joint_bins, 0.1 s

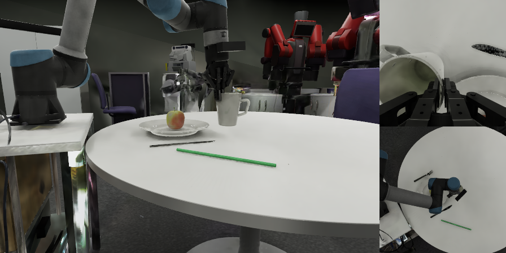R joints -214 -69 106 -131 -85 40, 569 -200 140, 11 3 -99, -96 -27 -11, 6. Camera 237 -889 180, 31 93 -19, 95 -32 0

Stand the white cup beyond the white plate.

129 130 125 131 128 116 1
